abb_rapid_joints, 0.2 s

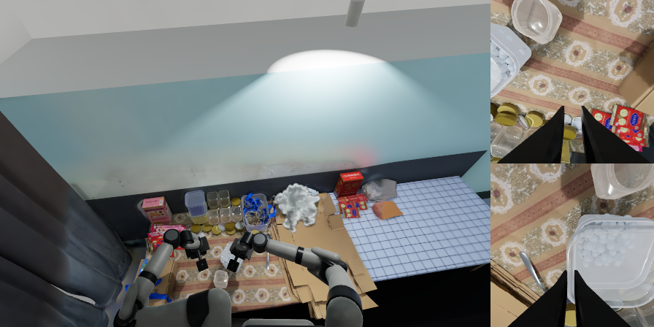R joints -44 11 -68 -94 -43 5 -86, 385 113 136, -2 1 -100, 44 90 0, 7. L joints -9 78 -8 -117 -28 -50 -77, 380 311 174, 0 1 -100, -40 92 1, 18. Camera -80 65 1283, 68 3 -73, 1 -100 -3
T_ROB_R: MoveAbsJ [-44.3,10.7,-67.9,-93.9,-43.4,5.3,-86.1], vmax, fine, tool0;
T_ROB_R: g_MoveTo 7.3;
T_ROB_L: MoveAbsJ [-9.0,78.0,-7.6,-116.5,-27.7,-49.6,-77.2], vmax, fine, tool0;
T_ROB_L: g_MoveTo 18.4;

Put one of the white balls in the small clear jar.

T_ROB_R: MoveAbsJ [-48.0,20.9,-69.1,-99.7,-39.6,3.5,-83.0], vmax, fine, tool0;
T_ROB_R: g_MoveTo 0.0;
T_ROB_L: MoveAbsJ [-9.3,71.9,-12.0,-127.7,-27.5,-20.9,-86.4], vmax, fine, tool0;
T_ROB_L: g_MoveTo 19.3;
